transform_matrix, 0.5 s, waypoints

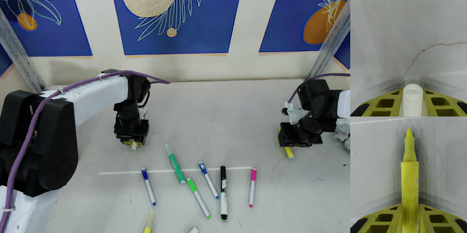R 413 -338 15, 26 -1 -97, -7 -100 -1, 14. L 438 152 12, -1 1 -100, -11 -99 -1, 13. Camera 40 38 560, 68 -3 -73, -4 -100 0
right matrix: 0.964 -0.069 0.255 0.413 -0.069 -0.998 -0.012 -0.338 0.255 -0.006 -0.967 0.015; gripper: 0.014
left matrix: 0.994 -0.112 -0.011 0.438 -0.112 -0.994 0.007 0.152 -0.012 -0.005 -1.000 0.012; gripper: 0.013

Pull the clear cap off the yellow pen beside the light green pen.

right matrix: 0.966 -0.070 0.249 0.411 -0.070 -0.998 -0.011 -0.338 0.249 -0.007 -0.968 0.015; gripper: 0.025
left matrix: 0.994 -0.112 -0.006 0.439 -0.112 -0.994 0.000 0.152 -0.006 0.001 -1.000 0.012; gripper: 0.027
